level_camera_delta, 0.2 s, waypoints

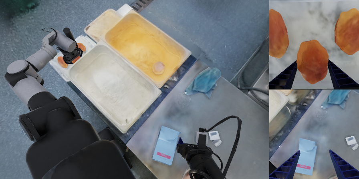R 254 714 -34, 6 84 54, 99 0 -11, 75. L -422 938 502, -16 97 16, 72 0 70, 71. Camera 958, 0 96 28, 100 0 0

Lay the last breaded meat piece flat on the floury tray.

R500500500500500500501 L500500500500500500520
